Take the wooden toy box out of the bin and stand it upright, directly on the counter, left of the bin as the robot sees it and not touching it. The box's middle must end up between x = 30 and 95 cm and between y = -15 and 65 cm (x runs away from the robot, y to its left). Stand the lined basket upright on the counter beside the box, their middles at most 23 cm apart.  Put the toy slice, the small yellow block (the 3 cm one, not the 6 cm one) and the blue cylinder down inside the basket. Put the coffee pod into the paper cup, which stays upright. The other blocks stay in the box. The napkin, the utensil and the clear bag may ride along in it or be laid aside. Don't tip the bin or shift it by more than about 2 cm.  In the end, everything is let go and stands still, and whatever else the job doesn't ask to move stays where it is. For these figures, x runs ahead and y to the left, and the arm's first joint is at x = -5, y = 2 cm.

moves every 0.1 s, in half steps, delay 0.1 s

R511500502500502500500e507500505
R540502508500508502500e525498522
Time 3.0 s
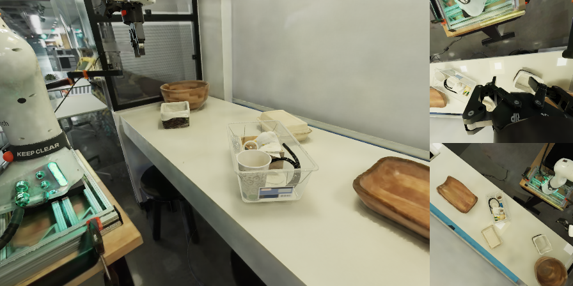C526 R428518471504599488451513586088e373424376

R591506517501518504500e554496544
R653512520501528504500e592498571
R716526518499540504500e631504596
R768548502495550505500e669518611
R707546504495538505500e639520593
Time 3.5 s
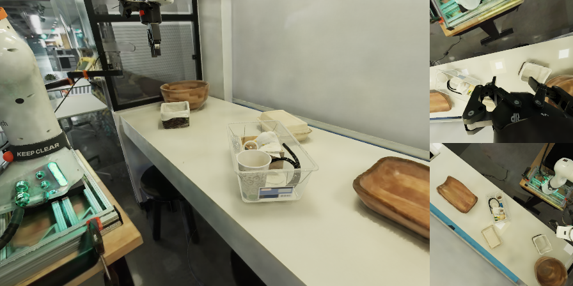C526 R448519470501599489463511592088e382424382

R731566481491542504500e655538591
R753586451487546498500e668556585
R700564458489538496500e631548562
R727586420487542496500e651568553
R738604383483548495500e662586543
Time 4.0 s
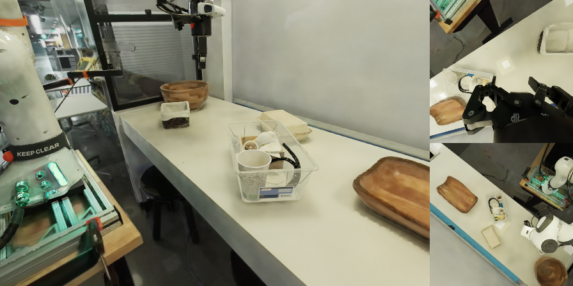C526 R490533460495599485489515598088e407429395

R684580410487536496500e625572532
R690596380485538495500e633588524
R682604362480538494500e629596515
R675606343478538492500e624602508
R650598352480532494500e609598503
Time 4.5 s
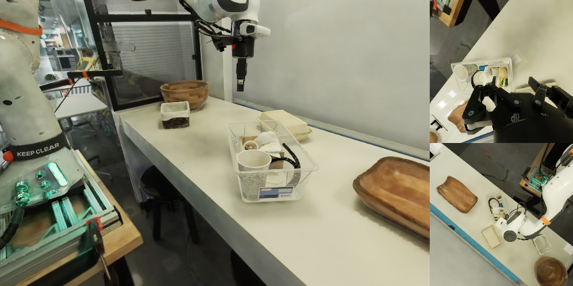C526 R524551435492597477514524596088e429442399

R609572395485524495500e582580502
R569538447489514496500e550554504
R540510488493506495500
R524492506495502495500
R513486505495502497500
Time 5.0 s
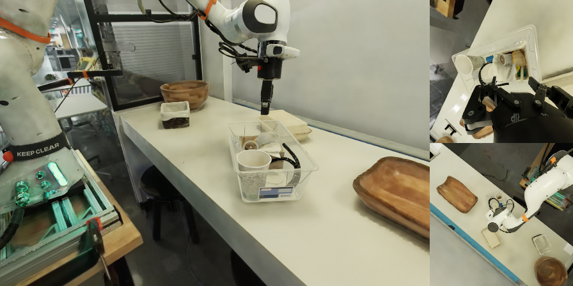C526 R539564418490596472525529592088e442453398

R511488502495502497500
R508490498494502499500
R505494497
R504498499
hold
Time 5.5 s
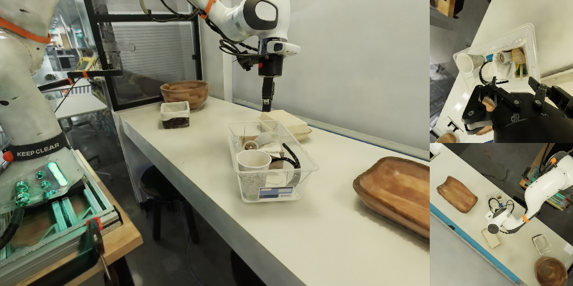C526 R540562418491595471526531592088e442453399

hold
hold
hold
hold
hold
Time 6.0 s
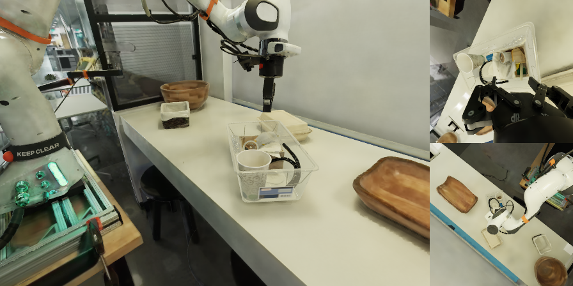C526 R541562418491595470526532591088e443454399

hold
R496524491500500500473
R493550483500502500473
R489572478502502498476
R489582478502502498487
R490570482
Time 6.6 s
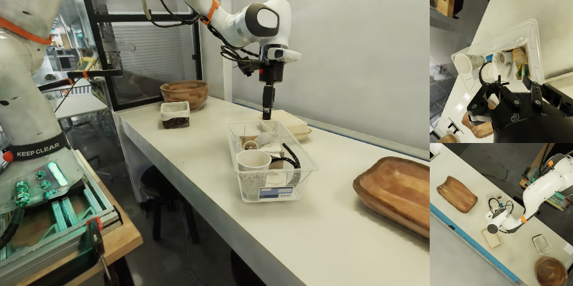C526 R540568417490595469527533591063e444456399

R491558484
R493546487
R493538487
R494532489504502497500
R494528489
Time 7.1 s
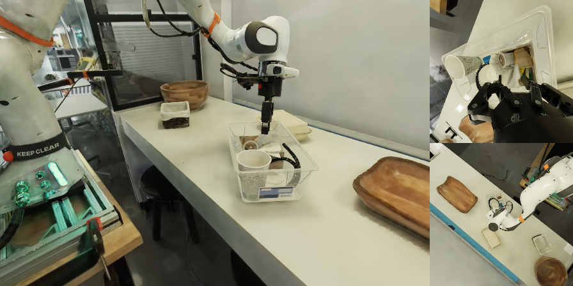C526 R539578414489594469527533590061e446459400

R494524491
R495522493
R495522493
R495522493
R494522491
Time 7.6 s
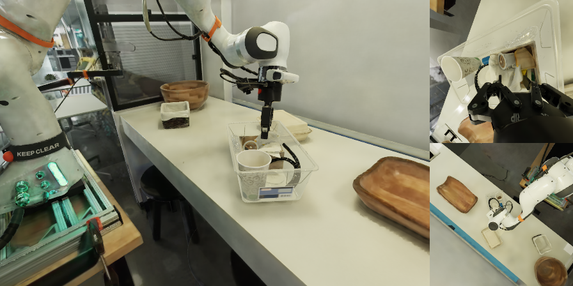C526 R539581413489594469527533590061e447460400

R495518493
R495512495
R497508496
R497506496
R495504495504500497460
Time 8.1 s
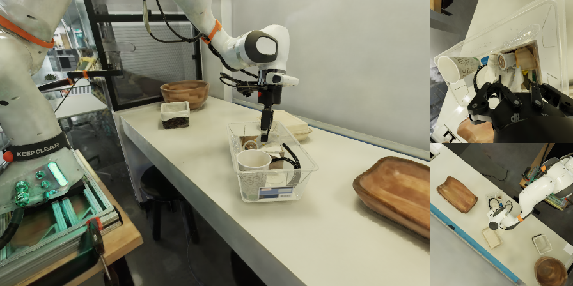C526 R539583413489595469528533590061e447461399

R493500497502500498460
R494496499502500498460
R492494500500500500460
R492494502500500500463
R496494503500500500473
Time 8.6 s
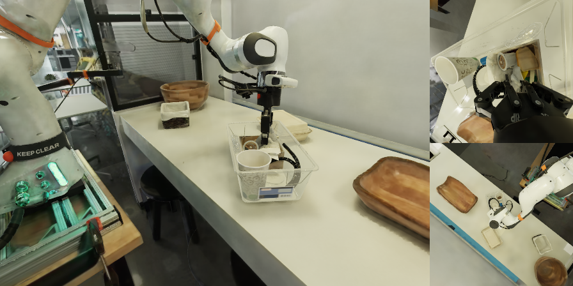C526 R538584412491595470528532591027e447460399

R498496502500500500474
R498498502500500500474
hold
hold
hold
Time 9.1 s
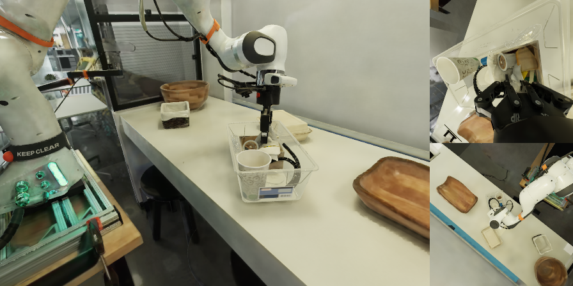C526 R538583412491595470528531591027e446459399

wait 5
R504476499
R506452501
R506424499
R505404497
R494376491
R483358487
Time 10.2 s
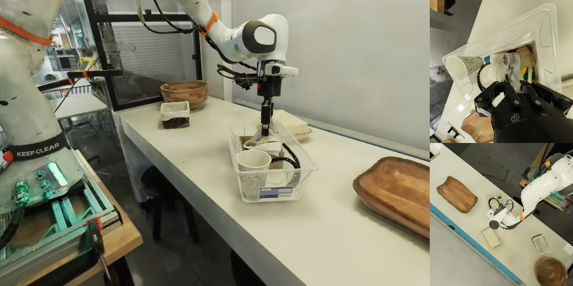C526 R539574412492595470529531590027e444455398

R450368504503490504490
R416384521503482504490
R397428537503476505490
R391462544501472504490
R396486543499472504490
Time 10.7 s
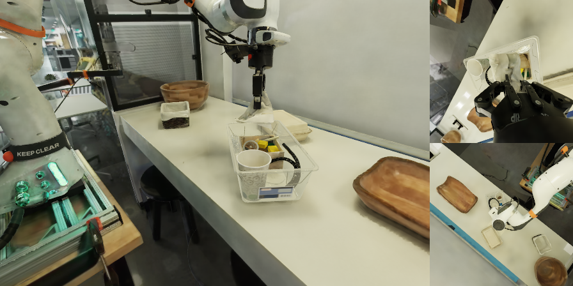C526 R530554416493595470525531592027e433443395

R427498531498478502490
R434502529500478500490
R437500533502478500490
R431500540502476500490
R445494533502480498490
